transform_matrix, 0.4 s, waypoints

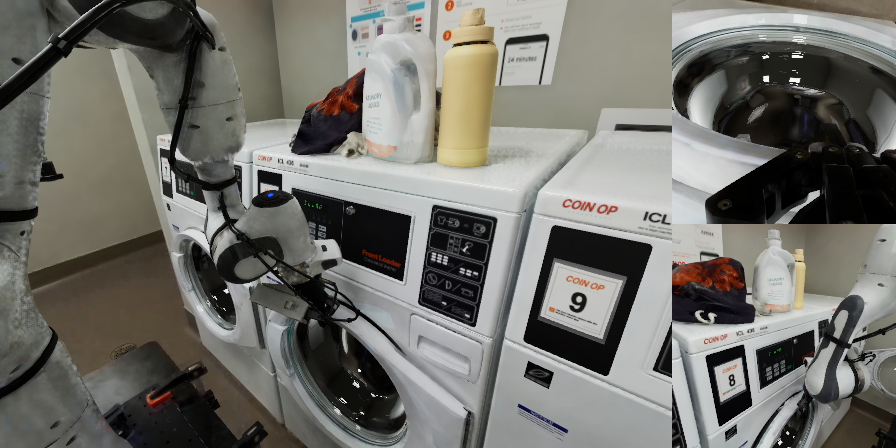R 470 -15 -342, 28 -1 -96, -12 99 -4, 0. Camera 55 -459 165, 67 62 -40, 66 -75 -5
matrix: -0.953 -0.117 0.278 0.470 -0.124 0.992 -0.007 -0.015 -0.275 -0.042 -0.960 -0.342; gripper: 0.000

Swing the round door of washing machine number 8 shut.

matrix: -0.940 -0.105 0.325 0.493 -0.113 0.994 -0.006 -0.010 -0.323 -0.043 -0.946 -0.341
